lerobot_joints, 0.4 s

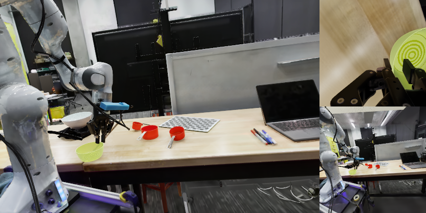R joints -21 -9 20 -159 9 135 -85, 309 1 54, -25 7 -97, -93 25 26, 26. Camera -373 -599 386, 90 38 -23, 36 -93 -12
{"j1.pos": -21.2, "j2.pos": -9.0, "j3.pos": 19.8, "j4.pos": -159.3, "j5.pos": 9.2, "j6.pos": 135.4, "j7.pos": -85.1, "grip.pos": 30}

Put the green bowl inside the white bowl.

{"j1.pos": -20.9, "j2.pos": -6.8, "j3.pos": 20.1, "j4.pos": -160.8, "j5.pos": 8.5, "j6.pos": 140.1, "j7.pos": -84.5, "grip.pos": 0}
